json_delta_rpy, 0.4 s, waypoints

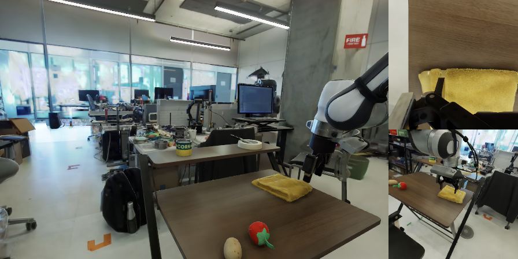R 670 -135 85, 14 0 -99, -21 98 -3, 89. Camera 254 519 366, 90 -40 -17, -40 -92 3

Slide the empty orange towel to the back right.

{"arm": {"position": {"x": -22.6, "y": 11.2, "z": 18.6}, "rotation": {"roll": 1.4, "pitch": 2.1, "yaw": -0.4}}}
